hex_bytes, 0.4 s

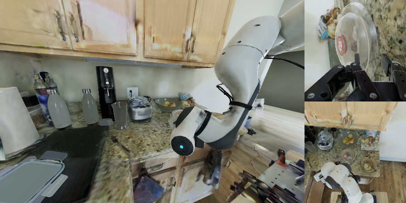R 231 329 514, 37 32 87, -11 95 -30, 41. Camera 392, 1 31 95, 100 -4 0

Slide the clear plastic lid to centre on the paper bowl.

7FC79A8C492E80080786E
